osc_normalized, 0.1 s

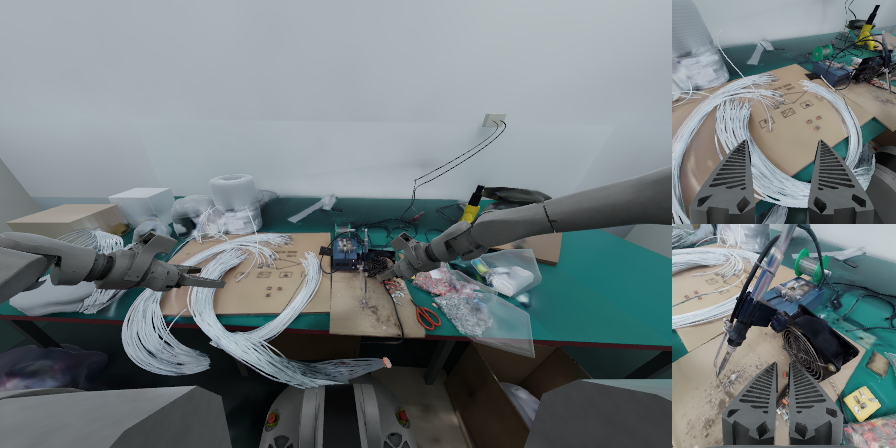R 418 -171 70, 47 40 -79, 69 -72 4, 20. L 333 420 144, 61 -36 -71, -50 -87 0, 119. Base. Camera -129 24 586, 88 -2 -47, -2 -100 1

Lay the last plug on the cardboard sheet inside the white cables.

[0.019, -0.006, -0.015, 0.000, -0.004, -0.004, 0.64, 0.000, 0.000, 0.000, 0.000, 0.000, 0.000, -0.99, 0.000, 0.000, 0.000]
